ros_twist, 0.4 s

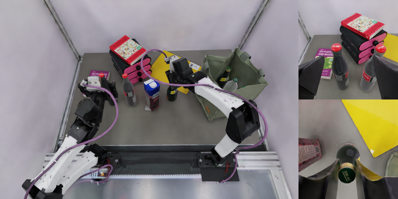R 381 -86 168, 64 29 -71, 44 -90 3, 27. L 280 244 327, 100 0 6, 0 -100 0, 85. Camera -172 13 959, 49 3 -87, 0 -100 -4

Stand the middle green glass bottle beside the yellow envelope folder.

right_twist: {linear: {x: 0.004, y: 0.004, z: -0.043}, angular: {x: -0.01, y: -0.01, z: 0.01}}
right_gripper: {position: 0.000}
left_twist: {linear: {x: 0.000, y: 0.000, z: 0.000}, angular: {x: 0.00, y: 0.00, z: 0.00}}
left_gripper: {position: 0.086}
